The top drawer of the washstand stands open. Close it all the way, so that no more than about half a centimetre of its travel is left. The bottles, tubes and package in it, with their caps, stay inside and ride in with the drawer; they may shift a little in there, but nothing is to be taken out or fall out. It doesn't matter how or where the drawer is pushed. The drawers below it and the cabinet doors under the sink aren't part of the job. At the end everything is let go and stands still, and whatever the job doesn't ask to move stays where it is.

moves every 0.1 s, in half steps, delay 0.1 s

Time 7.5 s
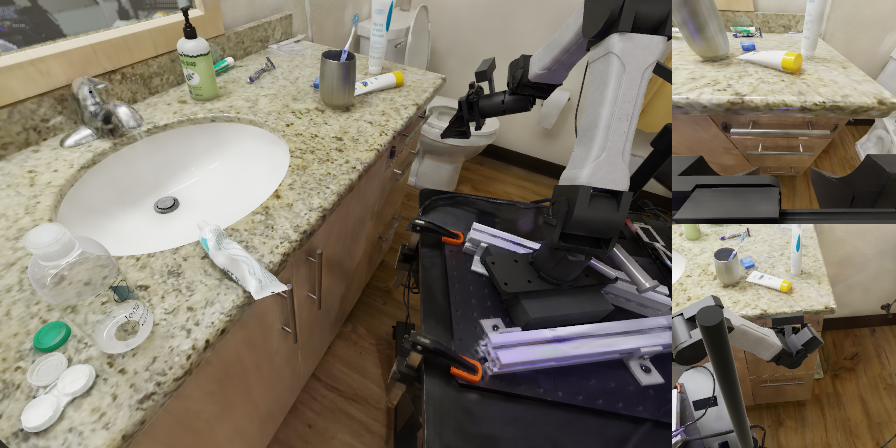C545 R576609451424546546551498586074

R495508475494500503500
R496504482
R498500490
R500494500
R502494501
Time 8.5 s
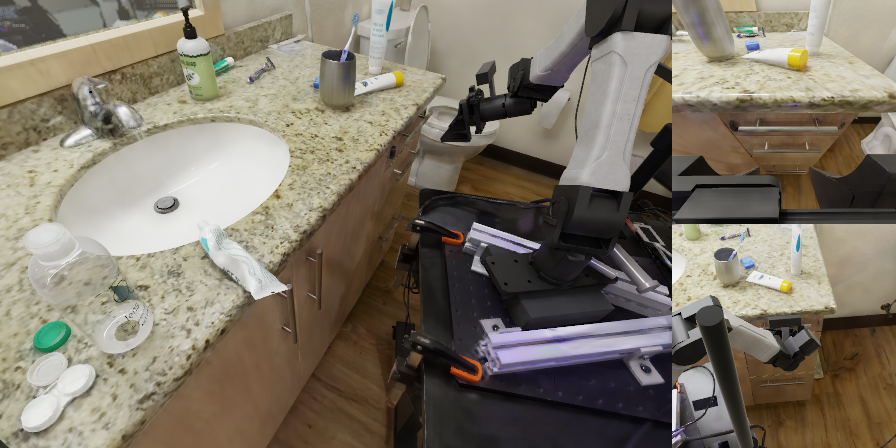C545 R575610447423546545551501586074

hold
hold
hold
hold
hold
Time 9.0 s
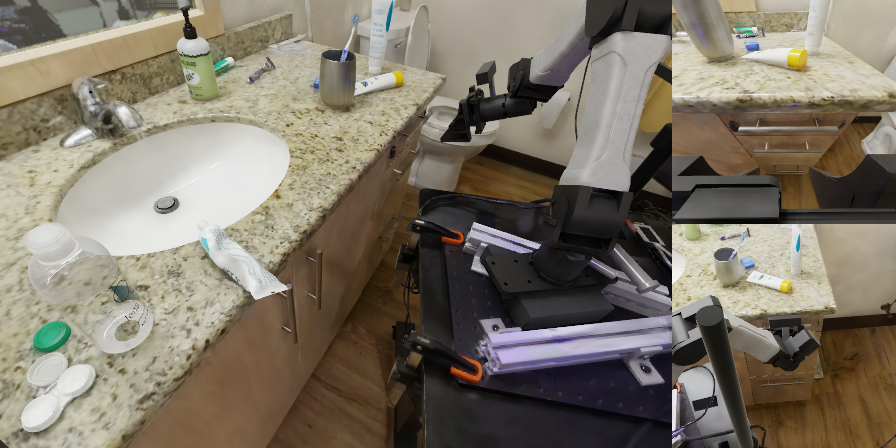C545 R575610447423546545551502586074

hold
hold
hold
hold
hold
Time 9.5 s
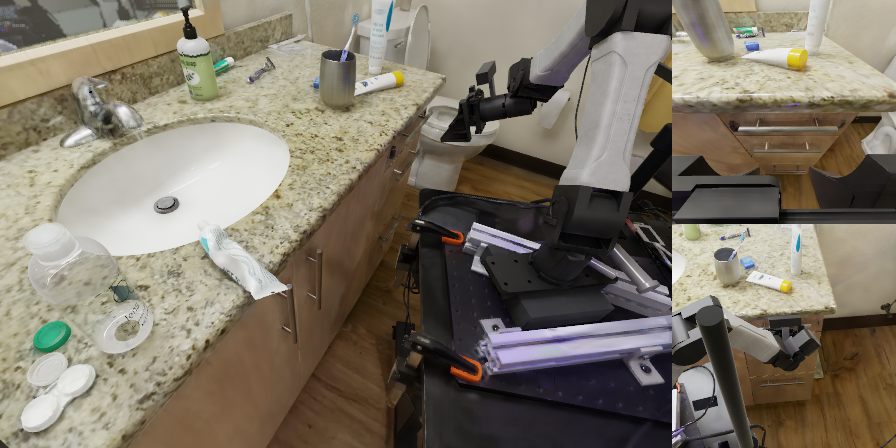C545 R575610447423546545551502586074

hold
hold
hold
hold
hold
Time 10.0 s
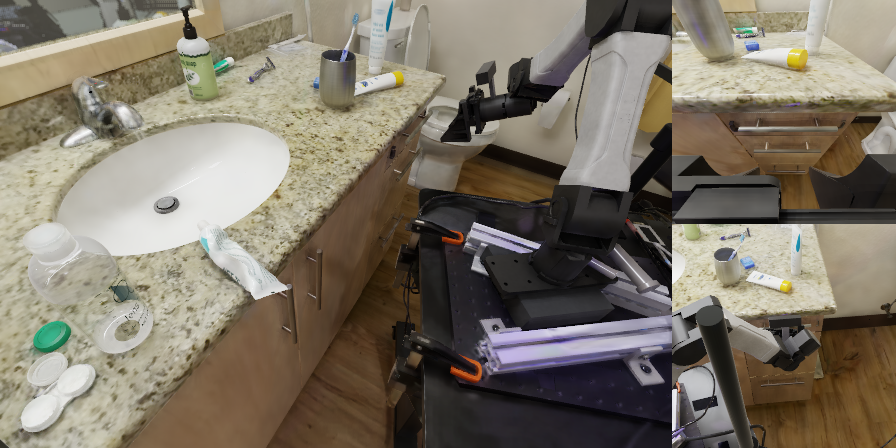C545 R575610447423546545551502586074

done
